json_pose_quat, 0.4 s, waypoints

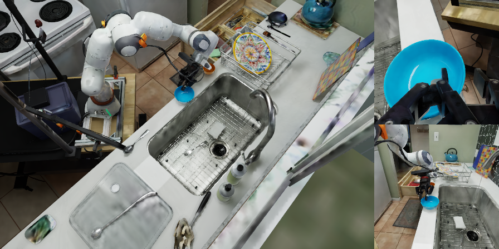R 460 -10 35, -57 -54 -63, -48 83 -28, 40. Camera 434 -866 1230, 3 45 -89, 100 -7 0
{"arm": {"position": [0.460, -0.010, 0.035], "rotation": [0.366, 0.174, -0.885, 0.231], "gripper": 0.040}}

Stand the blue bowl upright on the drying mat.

{"arm": {"position": [0.452, -0.012, 0.033], "rotation": [0.360, 0.170, -0.888, 0.231]}}
